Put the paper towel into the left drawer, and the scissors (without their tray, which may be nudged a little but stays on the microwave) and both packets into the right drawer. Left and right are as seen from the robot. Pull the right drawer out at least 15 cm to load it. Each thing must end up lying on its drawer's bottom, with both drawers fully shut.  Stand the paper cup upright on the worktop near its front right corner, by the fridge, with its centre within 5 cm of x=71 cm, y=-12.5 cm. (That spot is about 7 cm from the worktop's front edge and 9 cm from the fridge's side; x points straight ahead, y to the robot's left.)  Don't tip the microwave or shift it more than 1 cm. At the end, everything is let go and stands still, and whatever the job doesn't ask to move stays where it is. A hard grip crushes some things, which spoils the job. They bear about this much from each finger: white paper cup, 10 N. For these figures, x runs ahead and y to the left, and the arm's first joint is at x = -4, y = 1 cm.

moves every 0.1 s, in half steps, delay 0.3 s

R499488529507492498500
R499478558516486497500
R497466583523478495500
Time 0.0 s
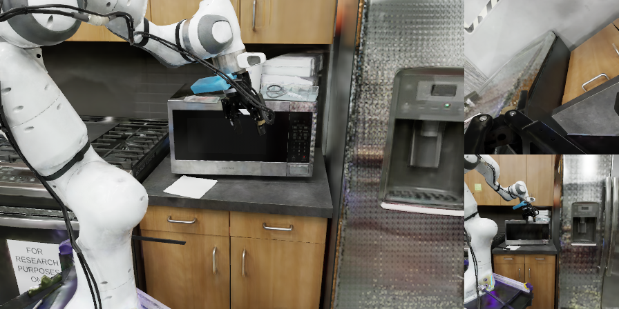C520 R514573490527596494439522576089e421493401

R495472570518482497500
R496468574520480498500
R498466581521478498500
R500462594524474497500
R499470575520478498500
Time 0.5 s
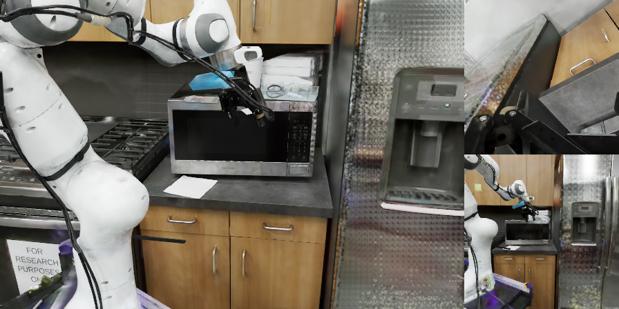C520 R513570499531595504435518573089e422493401

R501470578520478498500
R501468582521476498500
R502462595524474497500
R502470574518480497500
R503468578518478497500
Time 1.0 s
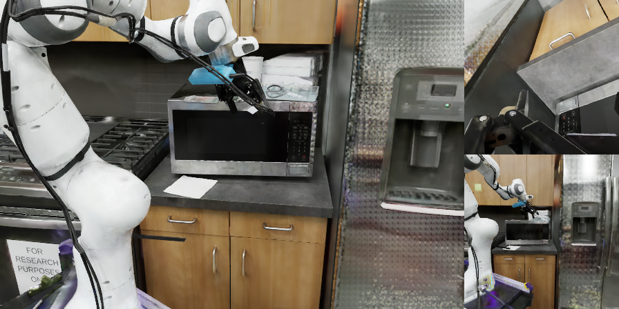C520 R512565511533593518427513568089e423493401

R501466584520476496500
R501460597524474497500
R501470576520480498500
R503470578520478498500
R505468583520478496500
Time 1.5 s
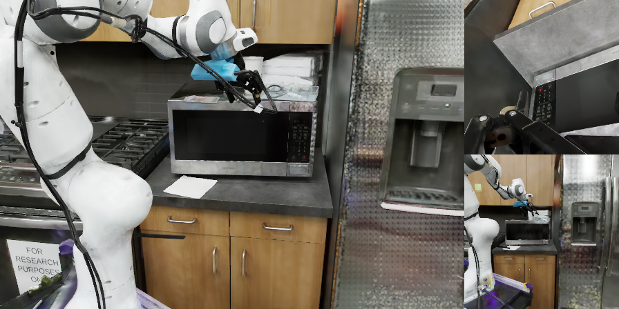C520 R511558527532588535419507558089e427492404

R504462595523474495500
R505470579518480495500
R507472584518478495500
R510470589518478495500
R511466600521476494500
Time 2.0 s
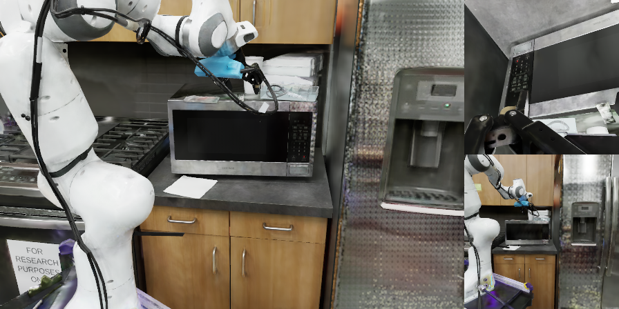C520 R511553541529582550413502548089e431491407

R511472585516480495500
R512476588516482495500
R512476594519480493500
R514472603521478494500
R515476586517482493500
